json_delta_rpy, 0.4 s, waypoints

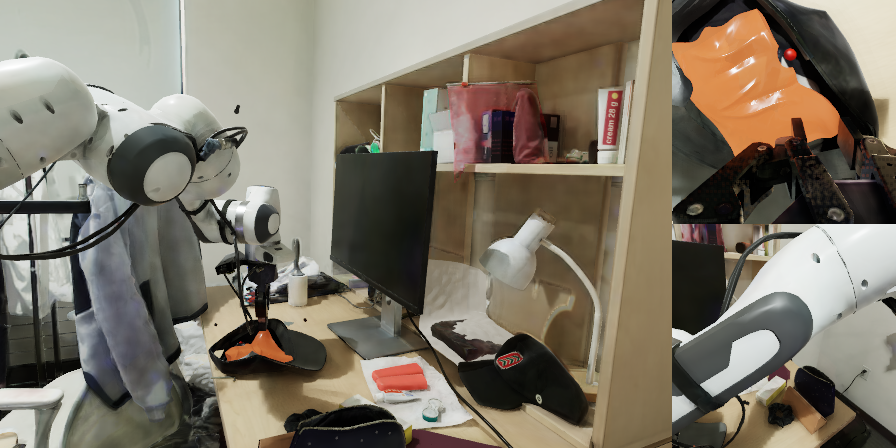R 620 420 77, 0 0 -100, 48 88 0, 30. Camera 234 -495 472, 54 83 -14, 84 -55 2

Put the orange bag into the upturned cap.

{"arm": {"position": {"x": -1.6, "y": -1.0, "z": 4.5}, "rotation": {"roll": -0.2, "pitch": 0.1, "yaw": -0.1}, "grip": 0.35}}
